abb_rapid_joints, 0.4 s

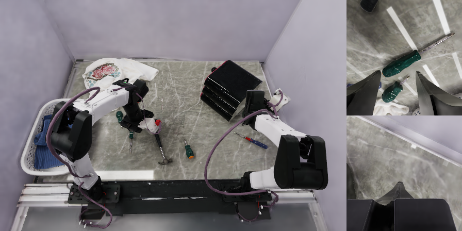R joints -3 82 40 -6 51 37, 310 -433 107, 39 -79 -48, -88 -47 5, 0. L joints -28 104 76 -65 13 94, 280 156 75, -16 -18 -97, -85 52 5, 56. Camera -123 9 860, 50 -2 -86, -2 -100 2
T_ROB_R: MoveAbsJ [-2.9,82.0,39.7,-5.8,50.9,36.9], vmax, fine, tool0;
T_ROB_R: g_MoveTo 0.0;
T_ROB_L: MoveAbsJ [-27.7,104.4,75.7,-65.1,13.4,93.7], vmax, fine, tool0;
T_ROB_L: g_MoveTo 55.9;

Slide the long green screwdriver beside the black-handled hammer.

T_ROB_R: MoveAbsJ [-6.8,84.4,30.4,28.9,36.8,13.9], vmax, fine, tool0;
T_ROB_R: g_MoveTo 0.3;
T_ROB_L: MoveAbsJ [-23.2,102.3,71.8,-56.2,9.2,68.9], vmax, fine, tool0;
T_ROB_L: g_MoveTo 56.5;
